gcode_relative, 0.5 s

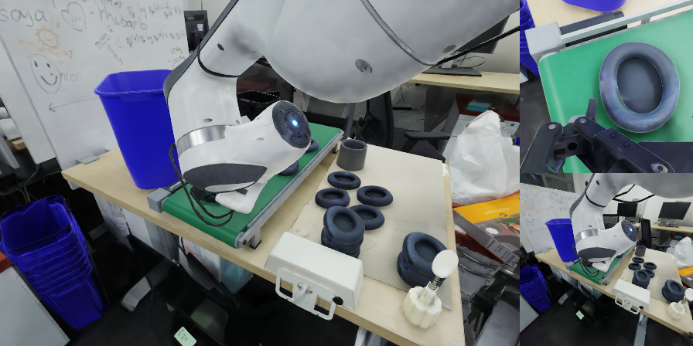R 668 295 101, 71 6 -70, 7 -100 -1, 89. Camera 180 481 465, 72 -45 -53, -53 -85 0

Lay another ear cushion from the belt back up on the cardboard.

G91 G1 X3.5 Y-0.3 Z-2.5
